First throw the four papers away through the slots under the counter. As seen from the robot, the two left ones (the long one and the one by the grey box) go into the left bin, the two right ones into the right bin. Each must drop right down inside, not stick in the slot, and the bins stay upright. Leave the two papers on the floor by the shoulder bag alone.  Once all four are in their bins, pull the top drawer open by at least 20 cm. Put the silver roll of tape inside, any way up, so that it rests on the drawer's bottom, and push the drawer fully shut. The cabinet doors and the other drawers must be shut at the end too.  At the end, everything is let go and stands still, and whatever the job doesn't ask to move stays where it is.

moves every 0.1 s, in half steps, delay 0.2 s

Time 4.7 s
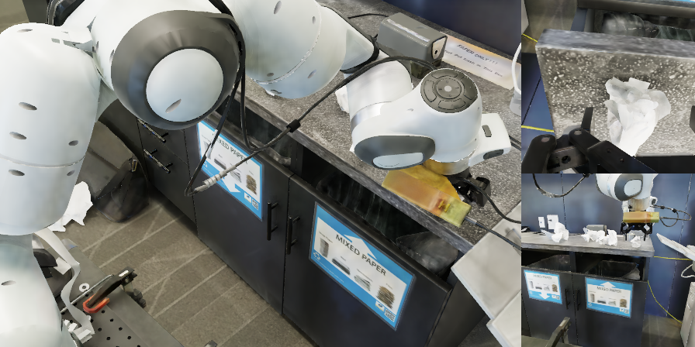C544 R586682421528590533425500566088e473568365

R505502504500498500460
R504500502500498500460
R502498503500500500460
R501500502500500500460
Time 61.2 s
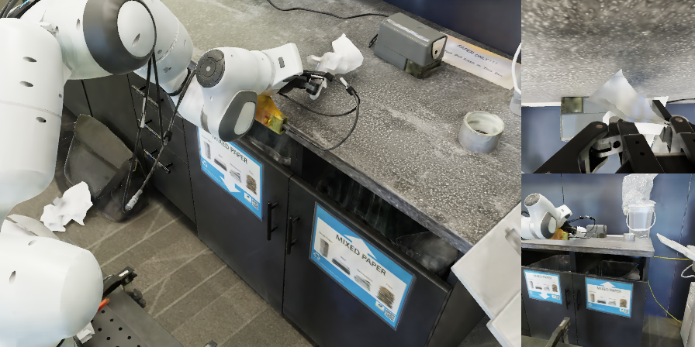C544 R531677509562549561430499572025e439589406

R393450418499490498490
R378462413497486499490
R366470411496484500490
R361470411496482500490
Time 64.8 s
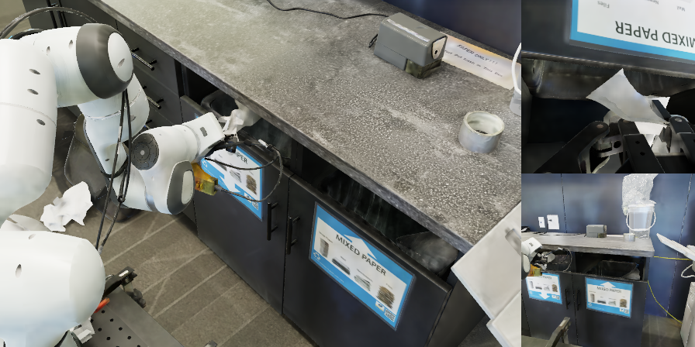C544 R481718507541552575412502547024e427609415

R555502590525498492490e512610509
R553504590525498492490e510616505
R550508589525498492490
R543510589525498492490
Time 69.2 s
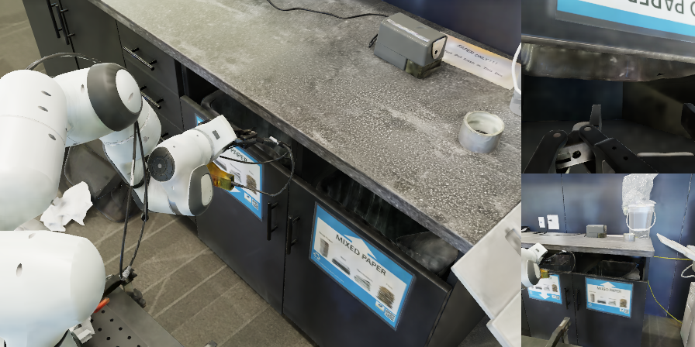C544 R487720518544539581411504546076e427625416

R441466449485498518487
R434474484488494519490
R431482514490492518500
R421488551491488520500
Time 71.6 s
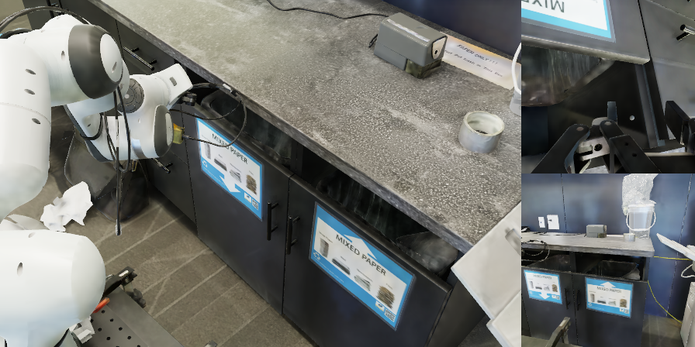C544 R447710540515557581404489526050e423608414

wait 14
R501498509e497506502
R500500538502504503500e490528506
R494500574504508507500e482558509
R478498610509510511500e475592513
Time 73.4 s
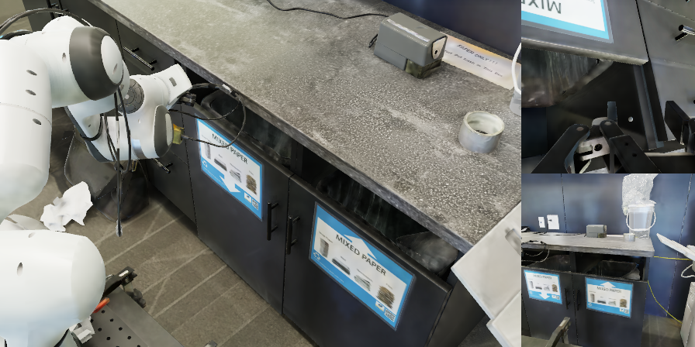C544 R446710540514557581404488526050e422609415

R455500629513508513500e471620513
R438504625515506512500e471630511
R437510600512502509500e478618506
R453514569510500505500e490594504
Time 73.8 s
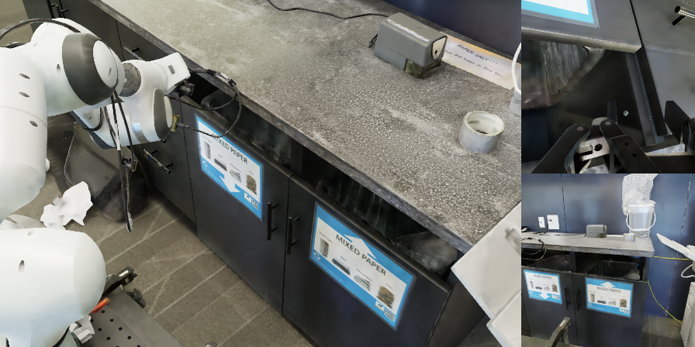C544 R444708552516558580406483531050e419614415

R474516542508498502500
R492514526507498500500
R502510518
R502508515
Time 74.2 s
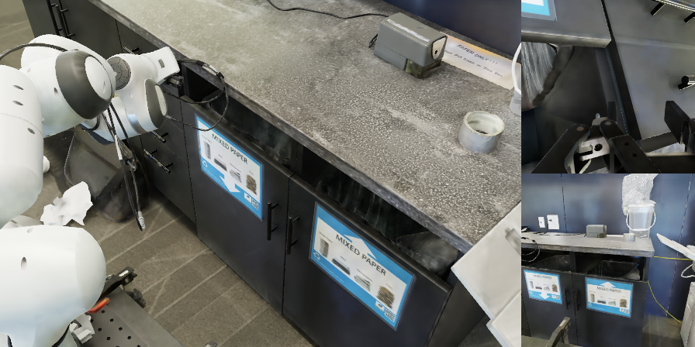C544 R437708560514556582407479531050e416623416

R501506513
R500506512
R499502510
R499500506
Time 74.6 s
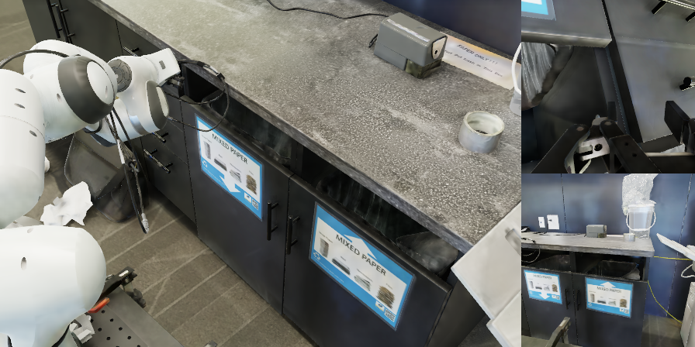C544 R437709561514555582407479530050e417626416

R498496504
R498496501
hold
hold
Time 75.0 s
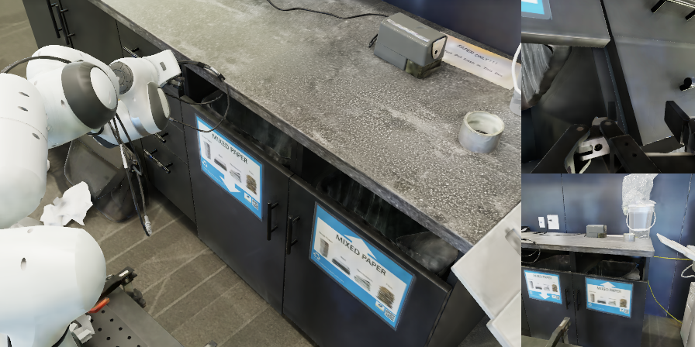C544 R437710562514554583407478530050e417628416

hold
hold
hold
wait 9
R500496507500500500494
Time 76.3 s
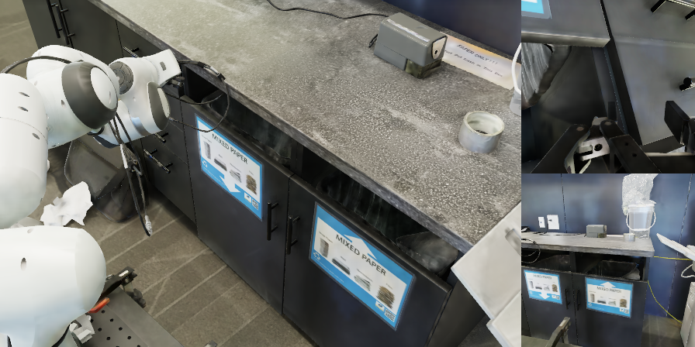C544 R437710562514554583407478530050e417628416

R499496514500502500494
R502498522500502500489
R500498531500502500494
R498498534503502501490
R497502537503500501495
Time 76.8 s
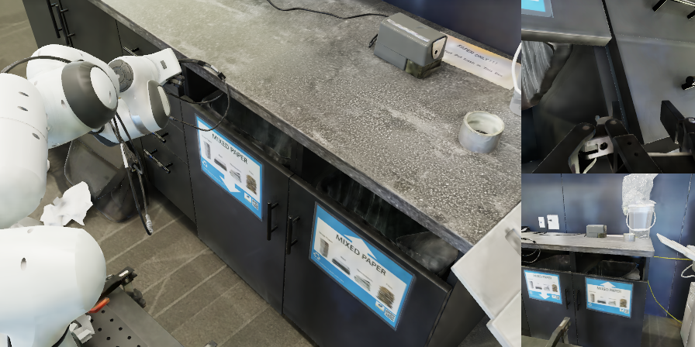C544 R438709563515554583407479530043e417628416

R499508533504500500495
R501510532
R502510529
R501508528
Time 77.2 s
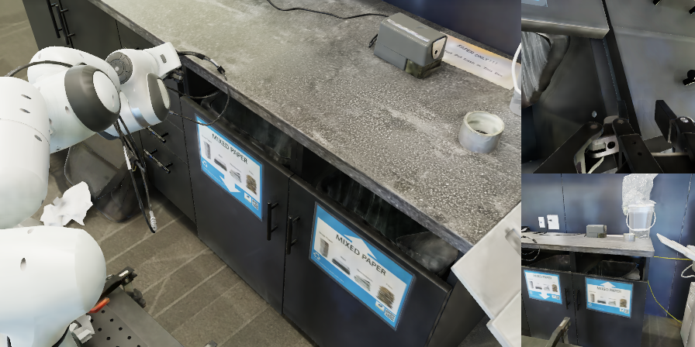C544 R438708566516555582407479532032e418631416

R500506526
R500506526506500501500
R499506524
R499506524
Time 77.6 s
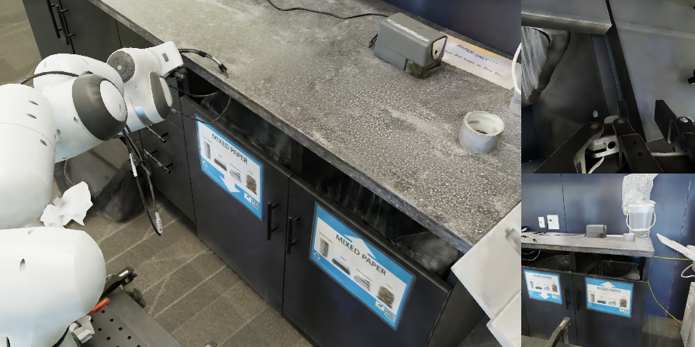C544 R439709568516555582407480532032e420635416

R495508522505500504500
R492506521505500504500
R487506517507500503500
R482506513506498501500
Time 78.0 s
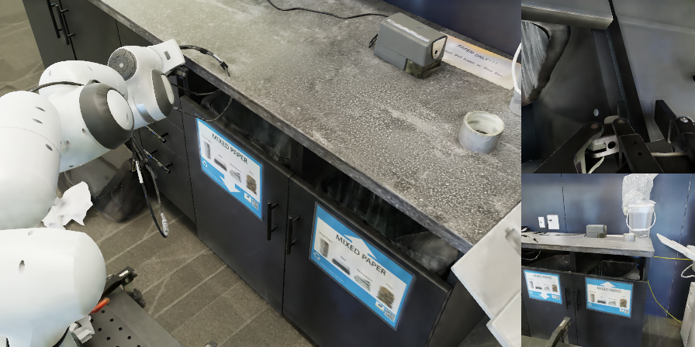C544 R440709571517555582408480533032e422639415

R478506511
R477504509
R467504508504496502500
R456506506502494503500
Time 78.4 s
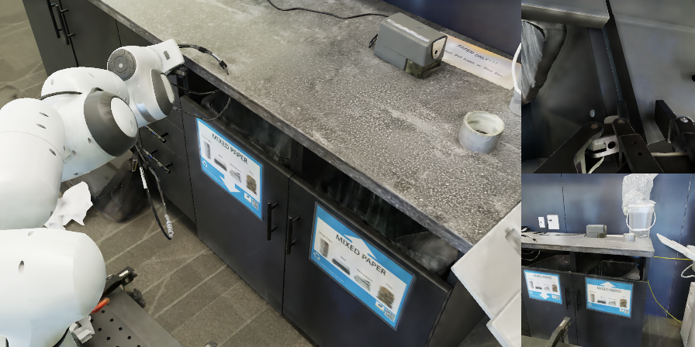C544 R440709572517554582408480532032e424643415

R442508505502494503500
R430508505502492503500
R430508501502492503500
R417508499502490503500
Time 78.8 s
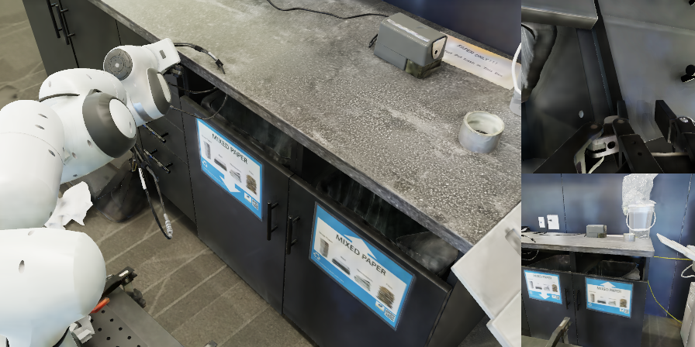C544 R437708572516554583407480531032e423643414

R409508490502488503500
R401508481502486503500
R391508471500484504500
R384508463498484504500
R385508462497484502500
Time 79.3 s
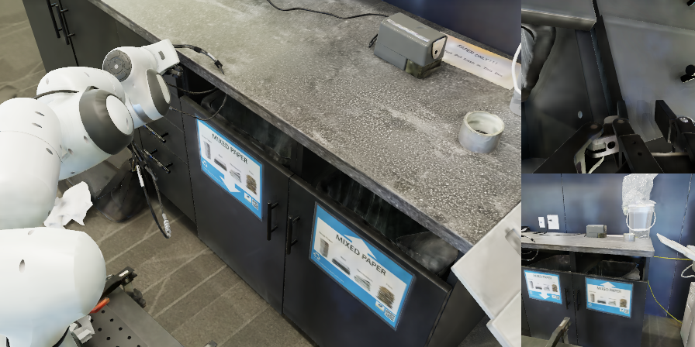C544 R436708572515553583407479530032e421641415

R386508464497482502500
R396508472497484502500
R406508480499484503500
R413508488499486503500
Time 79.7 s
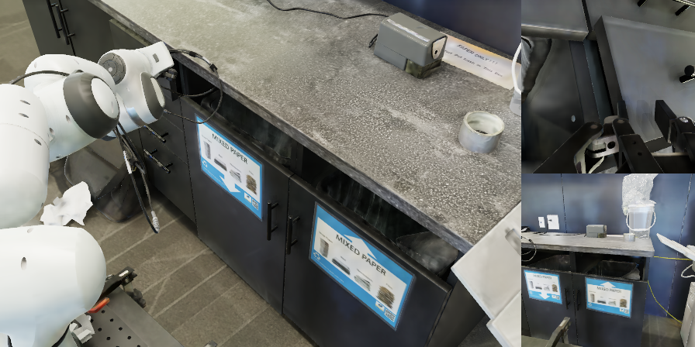C544 R432708568514554583407479529032e417634416

R418508492501486502500
R420508495501488502500
R422508496501488502500
R423508498503488501500
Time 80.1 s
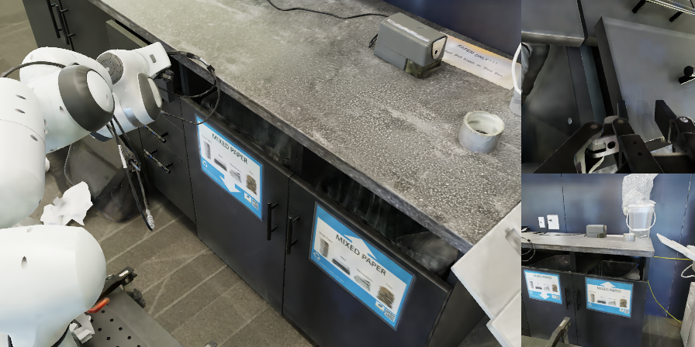C544 R430708566513555582406479528032e416630416

R423508498503488501500
R425508499503488501500
R425508499503488501500
R447508497503490501500
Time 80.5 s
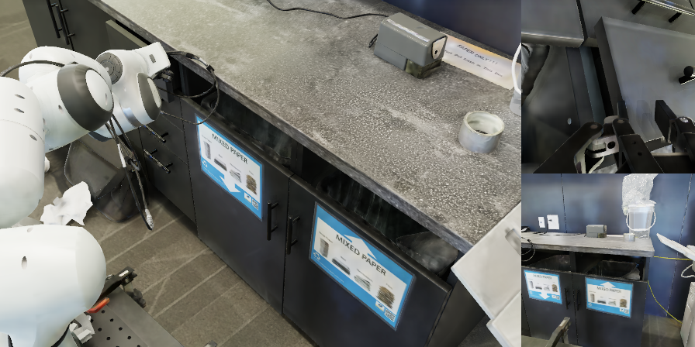C544 R430708566512555582406479528032e416630416

R470508497501494502500
R486508497
R502508496501498502500
R505508504503498501510
R508502514504500500510
R505500516504500500508
R500500516
R493504516
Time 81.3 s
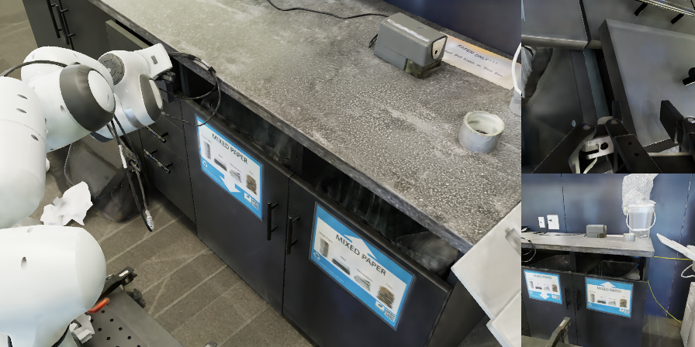C544 R431709565513556582407479529042e416630416

R489506516
R478508514502496499500
R468508513502494499500
R452508510502492499500
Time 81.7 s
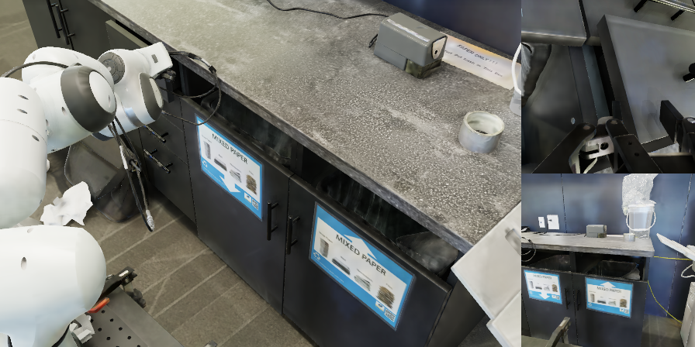C544 R431708566513555582407478529042e416631416

R441508511502492499500
R437506504502490499500
R421504497502488499500
R414504490502486499500
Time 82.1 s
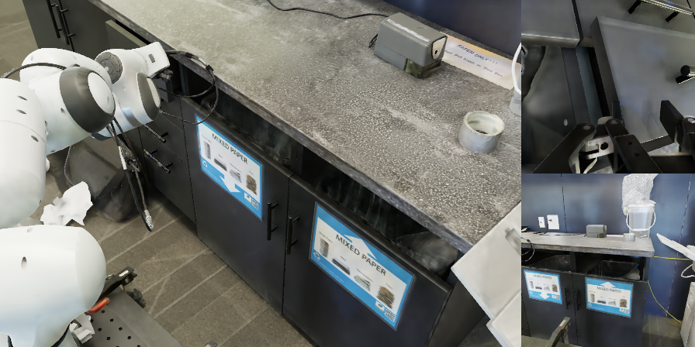C544 R429708567512555582407478528042e416631416

R408504484500484500500
R400504475500484500500
R395504470500482500500
R387504461498480501500
R380504454498478501500
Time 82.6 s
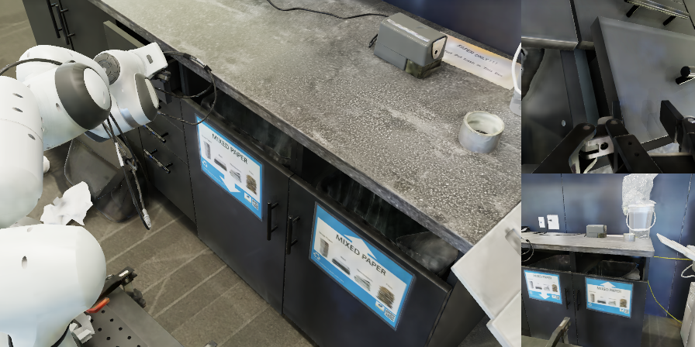C544 R427708565511556582406479527042e415629416

R369504444497476502500
R361504435497474502500
R353504426495474503500
R349502419495472503500
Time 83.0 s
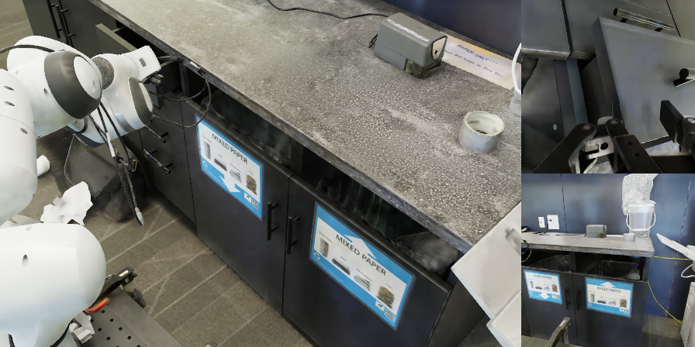C544 R423708561508556582405480524042e412623415

R344502415495472503500
R345502412494470501500
R345502412494470501500
R348502413494470501500
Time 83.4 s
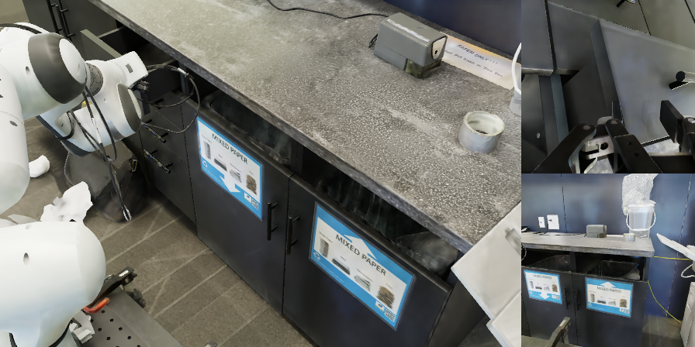C544 R412708550501558581403480516042e408613414

R351502413496470500500
R354502416496470500500
R361502419496470500500
R367502424496470500500
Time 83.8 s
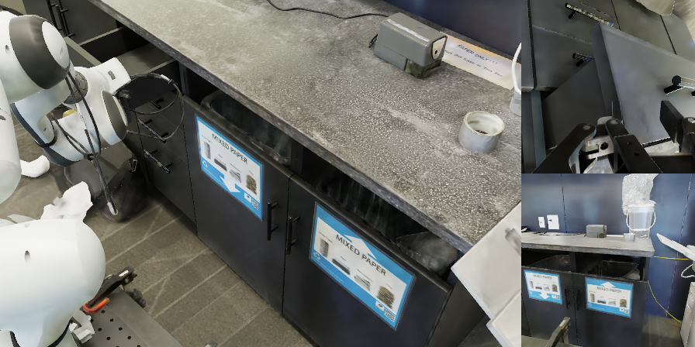C544 R400708539494561579402480508042e404605411

R377502433498472501500
R382502438498474501500
R392502447500476500500
R400500451500478500500
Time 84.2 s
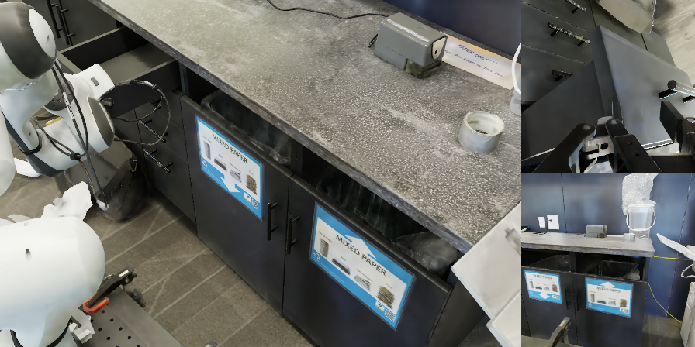C544 R391708530488563577402480501042e402599409

R408500460500480500500
R415500465502480499500
R422500473502482499500
R428500478502484499500
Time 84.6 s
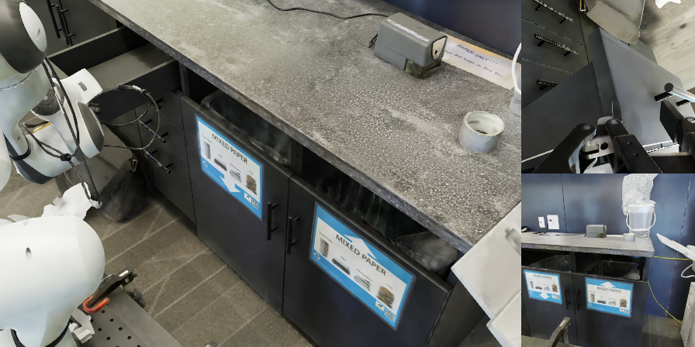C544 R383708523483565574402480496042e400595407

R454502490503488501500
R479502501504494500500
R509502506504498500500
R533502508504502500500
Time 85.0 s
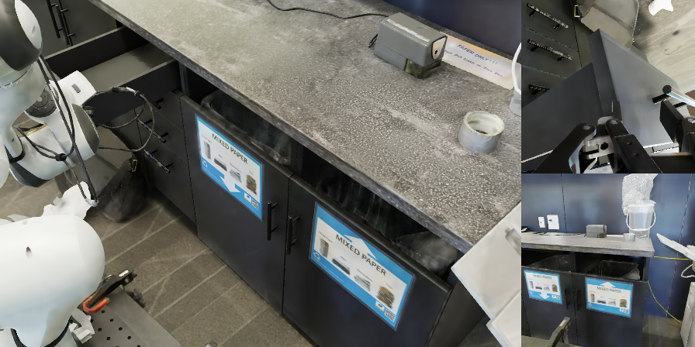C544 R379709519481566573402480493042e399594406

R534500510
R528498511506500499500
R512494512507498500500
R502494511507498500500
